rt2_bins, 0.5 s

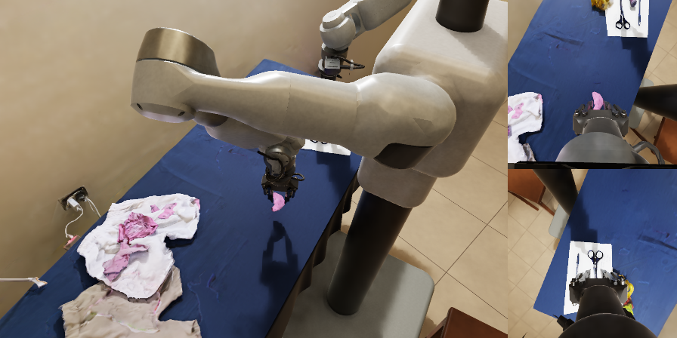R 290 -268 85, -1 -1 -100, 90 44 -1, 32. L 246 111 70, 7 -16 -98, -91 -40 0, 34. Camera -29 694 935, 34 -56 -75, -85 -52 0

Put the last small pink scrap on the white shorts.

0 128 128 128 128 128 128 162 183 173 136 128 128 128 255
